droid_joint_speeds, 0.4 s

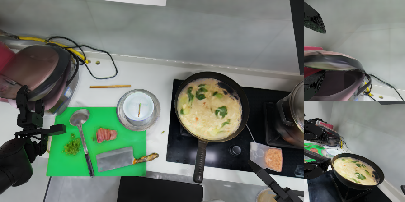R joints 60 -29 -58 -138 -126 53 2, 279 -257 294, 71 64 -28, 3 -43 -90, 35. L joints -55 101 -95 -112 12 23 48, 469 601 266, 96 27 0, -1 0 -100, 92. Camera 204 78 1021, 34 4 -94, 12 -99 0

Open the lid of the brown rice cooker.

[0.00, 0.00, 0.00, 0.00, 0.00, 0.00, 0.00, 0.62, -0.15, 0.19, 0.43, 0.15, -0.18, -0.45, -0.69, 0.00]
